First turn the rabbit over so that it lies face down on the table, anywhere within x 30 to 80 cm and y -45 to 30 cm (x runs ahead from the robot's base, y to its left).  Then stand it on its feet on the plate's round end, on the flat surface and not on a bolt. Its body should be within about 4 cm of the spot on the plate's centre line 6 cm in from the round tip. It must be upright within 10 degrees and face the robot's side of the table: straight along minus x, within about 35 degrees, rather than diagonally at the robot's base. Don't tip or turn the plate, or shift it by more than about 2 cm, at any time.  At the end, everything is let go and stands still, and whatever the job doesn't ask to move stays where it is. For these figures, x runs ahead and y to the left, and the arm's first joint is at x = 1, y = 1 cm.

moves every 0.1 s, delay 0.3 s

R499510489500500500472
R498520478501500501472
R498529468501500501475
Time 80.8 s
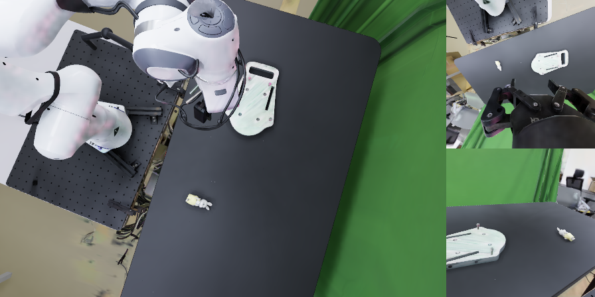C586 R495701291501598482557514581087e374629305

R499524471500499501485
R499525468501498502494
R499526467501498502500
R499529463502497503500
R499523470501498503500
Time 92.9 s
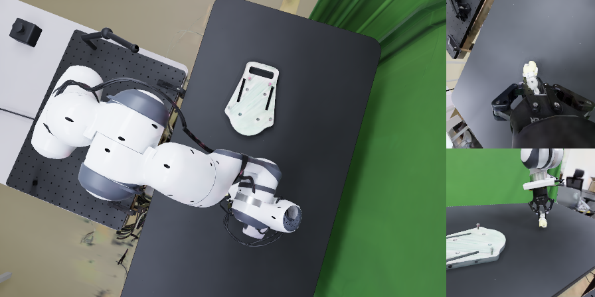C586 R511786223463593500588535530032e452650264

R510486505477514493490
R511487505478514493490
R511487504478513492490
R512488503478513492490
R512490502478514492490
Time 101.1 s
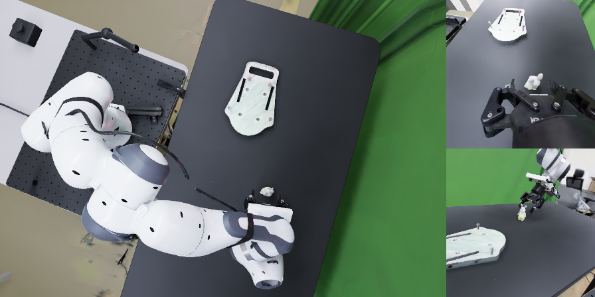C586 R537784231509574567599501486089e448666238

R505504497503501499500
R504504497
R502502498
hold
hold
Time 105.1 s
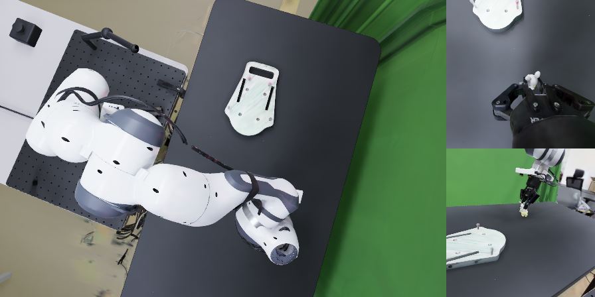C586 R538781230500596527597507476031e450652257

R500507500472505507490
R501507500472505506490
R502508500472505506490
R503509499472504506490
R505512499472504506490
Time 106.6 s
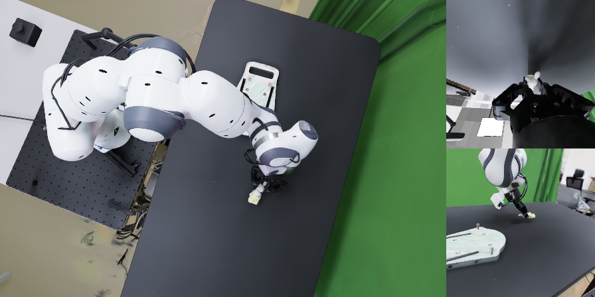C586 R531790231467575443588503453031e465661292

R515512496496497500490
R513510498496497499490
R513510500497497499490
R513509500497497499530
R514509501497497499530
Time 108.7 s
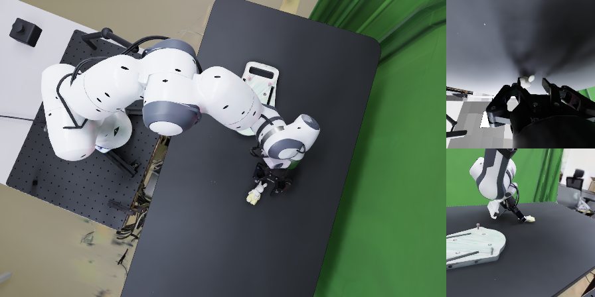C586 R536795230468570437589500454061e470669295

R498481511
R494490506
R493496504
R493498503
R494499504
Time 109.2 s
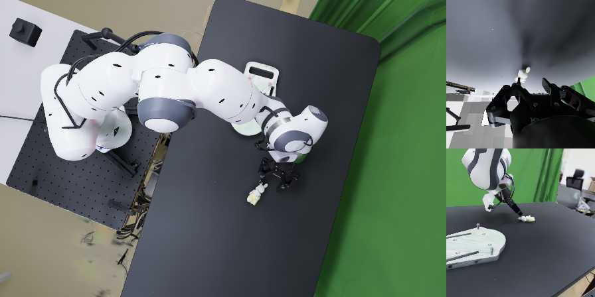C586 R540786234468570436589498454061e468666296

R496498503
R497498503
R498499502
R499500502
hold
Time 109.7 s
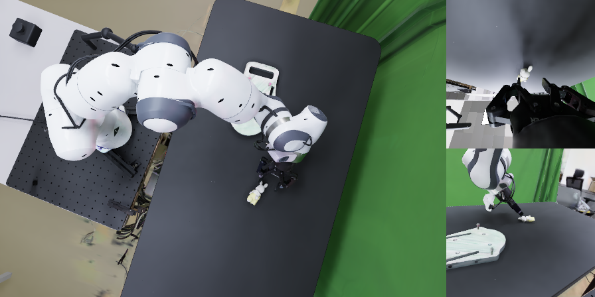C586 R538786235467570437589500454061e467665297

hold
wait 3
R497508496499507500500
R493514494499513500500
R494516493499514500500
R498518489498511499500
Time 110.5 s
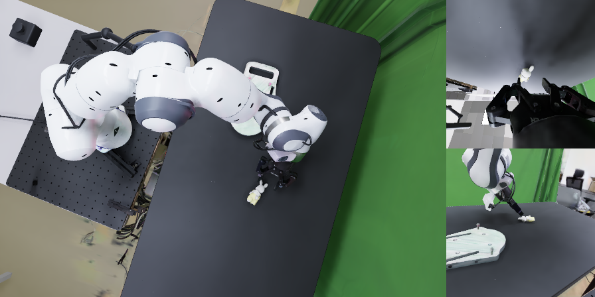C586 R537786236466571438588501453061e467665296

R501519488497508499500
R502518489497506498500
R502516490497505498500
R503514491497504498500
R504513491498504498500
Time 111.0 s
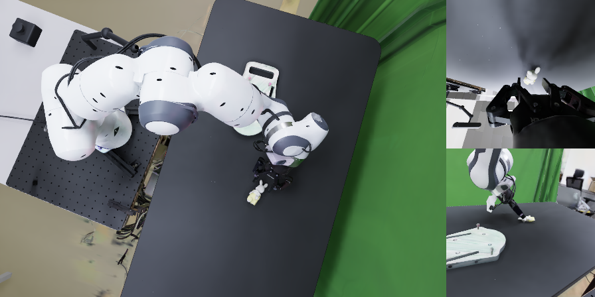C586 R532790234458571443582503443061e469668295

R504514491498504498500
R505513491498503498500
R506511493498503498500
R507510494498502497500
R508509495498502497500
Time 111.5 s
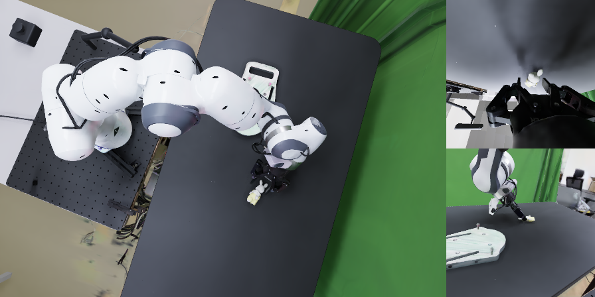C586 R530793232456571444581504441061e470669294

R508508496498502497500
R508508496498502497500
R508508496498501498500
R506506497
R504504498
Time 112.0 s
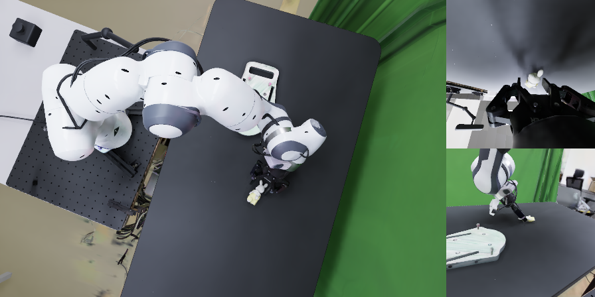C586 R531793231456570444580502440061e470670294

R503502499
hold
hold
R499498500
R499498500
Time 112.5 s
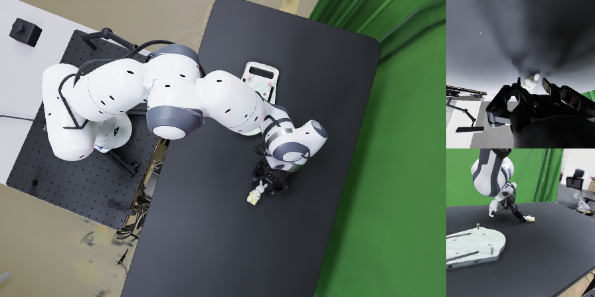C586 R533795231457570444580501440061e471673293

R498498500
R498498500
R498498500
R498498500
R498498500
R498498500500500500460
R498499501500500500460
R498499501500500500460
R498499501500500500460
R499498501500500500462
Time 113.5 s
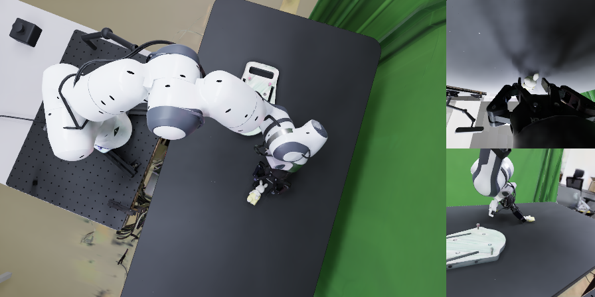C586 R533795230457570443580500440048e471673293

R499498501500500499470
R499498501500500499470
R499499500500500500470
hold
hold
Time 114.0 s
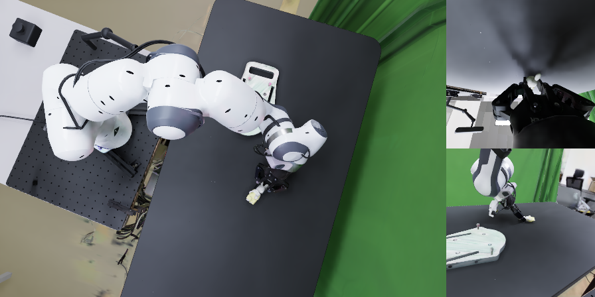C586 R532795231457570443580500440031e471672293

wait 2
R500488501503498500490
R500475503506496500490
R499468509512492501490
R497464515518488501490
R494470522523486501490
R491476526525485502490
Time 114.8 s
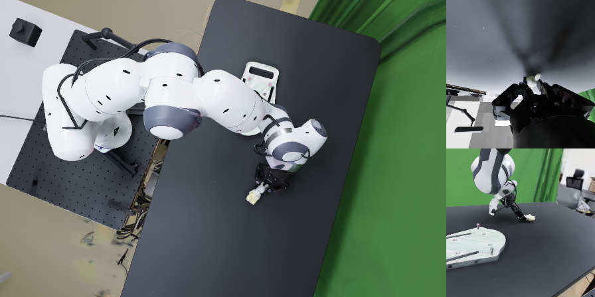C586 R533790232459573445582503443031e468666292

R488483530526484502490
R488488533526484502490
R488491534526484501490
R489492533526485501490
R490492532526485501490
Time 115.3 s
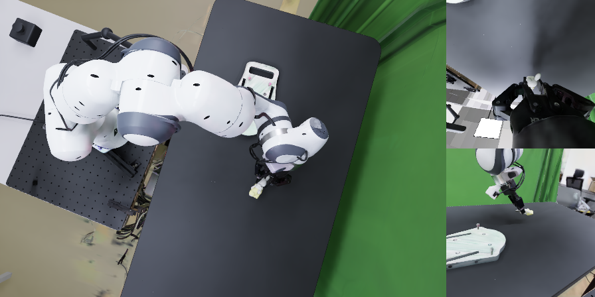C586 R532781240467584458590516460031e460654288

R491492531526484501490
R491492531526484501490
R492492531526484501490
R492492531525484501490
R493493531525485501490
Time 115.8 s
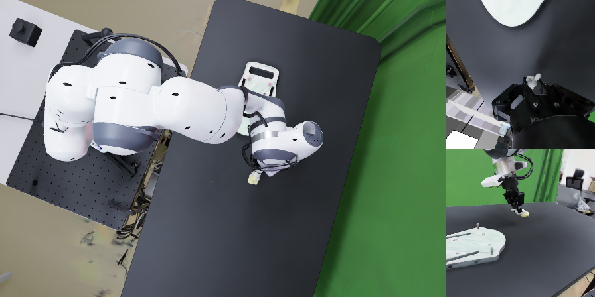C586 R529778254471594481596527488031e452646283

R492493531525485501490
R492494531525485502490
R491493531525484502490
R491493531526484502490
R491493531526485502490
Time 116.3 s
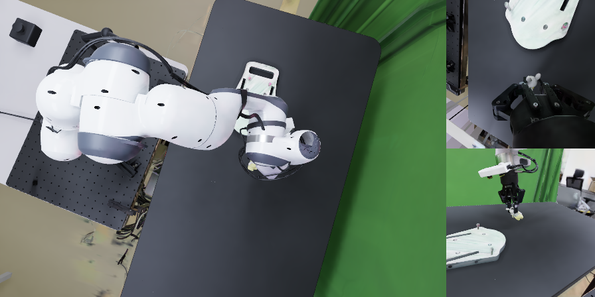C586 R527776264473596501596527512031e449643279

R492494531526485502490
R494494531526485502490
R496495531526485502490
R499496531526485502490
R501499531527485502490
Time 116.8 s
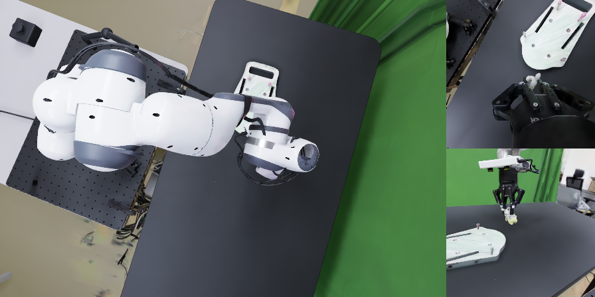C586 R522773277468592524589521540031e448643276

R502503531527485502490
R503505531528485502490
R504508530527486502490
R505508529526487501490
R507507520519492501490
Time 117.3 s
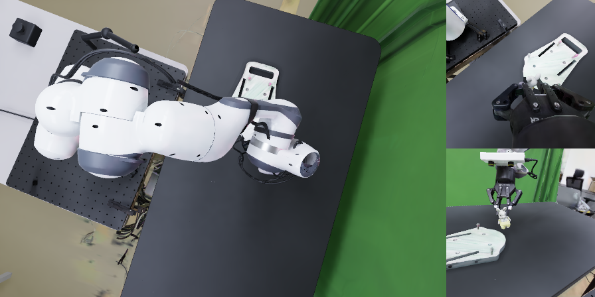C586 R519772287460583539580510559031e450645273

R508507517517494501490
R508506515516494501490
R508506511513496501490
R509507507510498501490
R509508504508500501490
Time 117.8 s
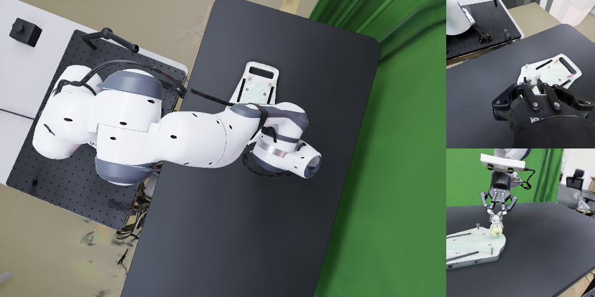C586 R517774295453574549571498570031e454650270

R509507503507501501490
R508508503506501501490
R508508503506501501490
R508509503506501501490
R509509502506501500490
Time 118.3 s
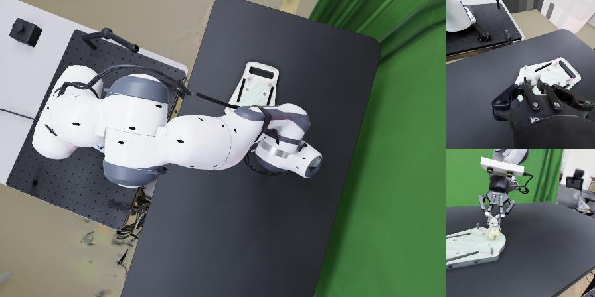C586 R518776296452572550569496572031e456653268

R509509502505501500490
R510510502505501500490
R510508502505502500490
R510507501505502500490
R510506501504501500490
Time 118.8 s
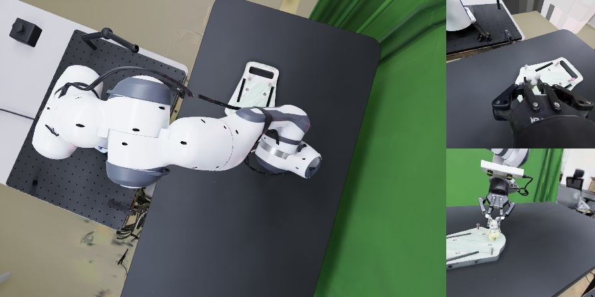C586 R517778296451571551569496572031e457654268

R510506501504501500490
R510506501504501500490
R510506501504501500490
R509506502504501500490
R506506501503501500490
R506506502503501499490
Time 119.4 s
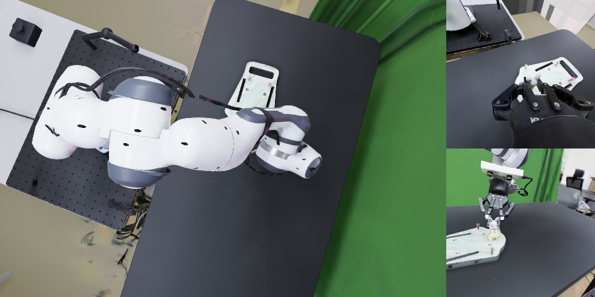C586 R518778296451570552569495572031e458655268

R505506502
R505506502
R504506502
R504506502
R504506502
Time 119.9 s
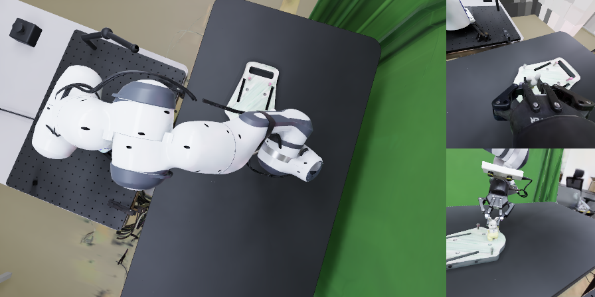C586 R519778296451569554570493571031e459656267

R503506502
R503506502
R503506502
R503506502
R503506502
R503506502
R503506502499501499540
R503506502499501499540
R503506502499501499540
R501503501500500500540
R499499500500500500540
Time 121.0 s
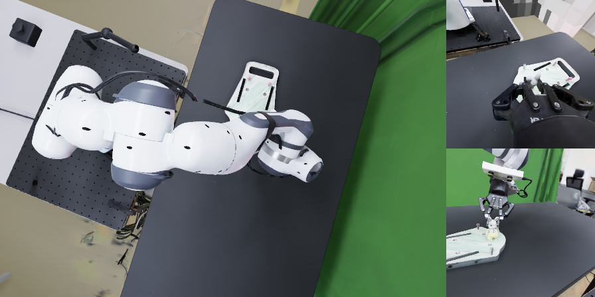C586 R519779296452569555570493571040e459657267

R499495499499500500531
R499495498499500500522
R498495498499500500513
R497495499
R497496499
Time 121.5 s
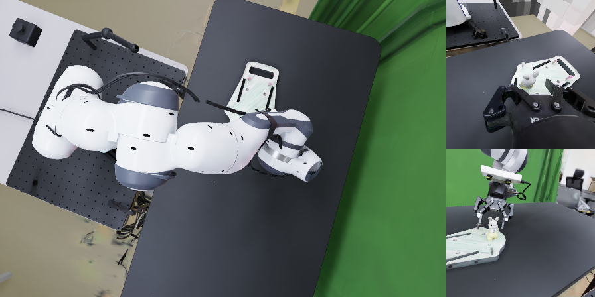C586 R520781297452569555570492571087e460658267

R496496499
R496497499
R495498500
R495499500
R496499500
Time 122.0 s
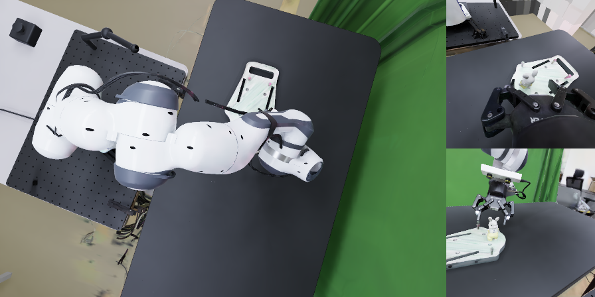C586 R521780297453569555570492571089e460658267

R498500500
R503487496
R508474491
R514454486
R519439481
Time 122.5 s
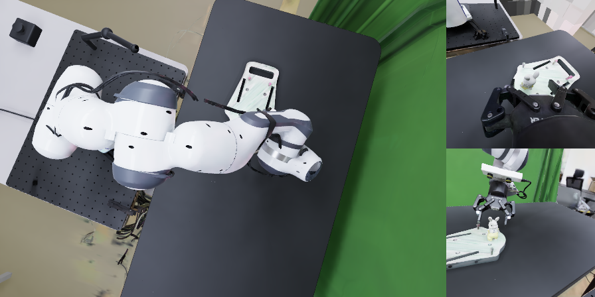C586 R520779296452569554570493571089e459656267

R522430479
R522428478
R517451484
R511474490
R507494495
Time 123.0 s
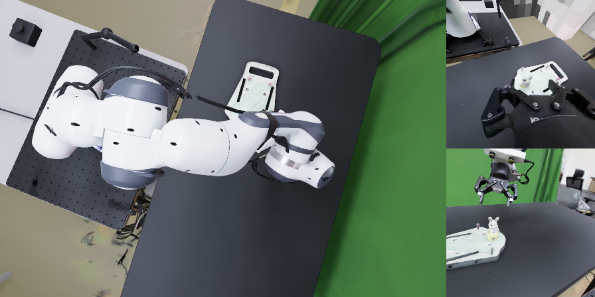C586 R524758291452569554569492572089e455652268

R504504498
R504505498
R505505498
R505505498
R505503498
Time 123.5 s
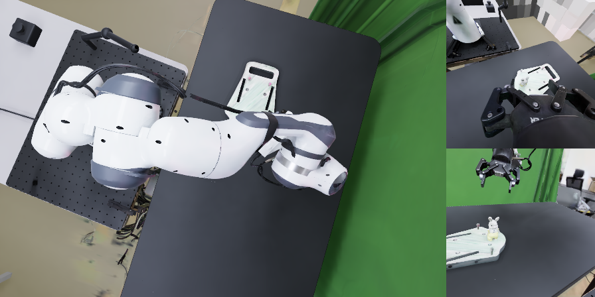C586 R526751289453570554570492571089e453649268

R504501498
R503500499
R502499499
hold
hold
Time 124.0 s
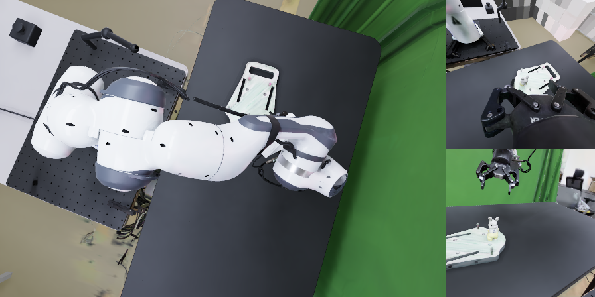C586 R527752288452569555571493570089e454651267

hold
hold
hold
hold
hold
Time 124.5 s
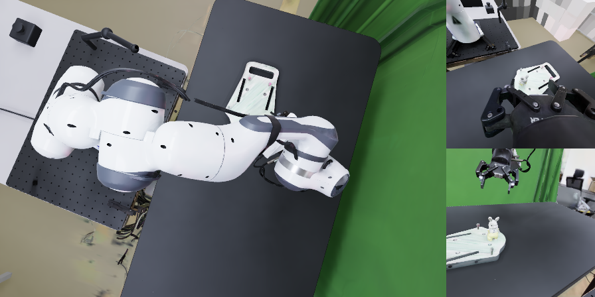C586 R527752288452569554570493571089e454651266

hold
hold
hold
hold
hold
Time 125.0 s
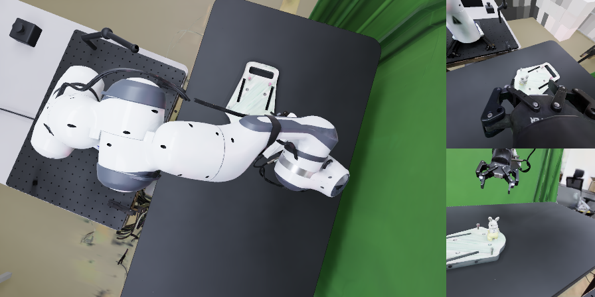C586 R527752288452569554570493571089e454651266

hold
hold
hold
hold
hold
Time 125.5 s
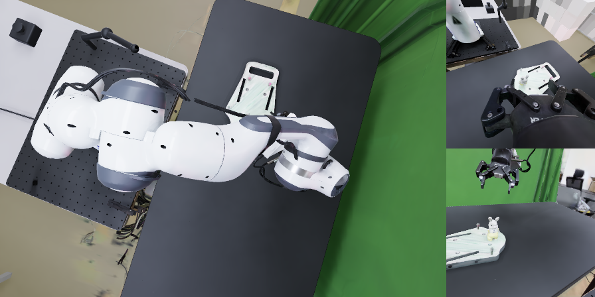C586 R527752288452569554570493571089e454651266

done
